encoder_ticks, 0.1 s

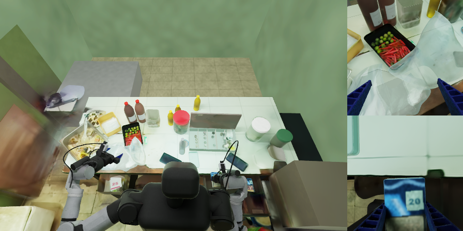R joints 13 -21 -24 -145 -49 104 -85, 234 -288 46, 40 21 -89, 6 -98 -21, 56. L joints 46 66 58 -122 110 51 118, 336 413 250, 74 -32 -59, -38 -92 3, 103. Camera -116 -18 1337, 57 3 -82, 3 -100 -2
2200,1807,1773,400,1494,3227,1078,56,2575,2800,2708,657,3302,2629,3389,103

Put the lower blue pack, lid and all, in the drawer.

2233,1838,1734,399,1491,3242,1047,41,2575,2800,2708,657,3302,2629,3389,103
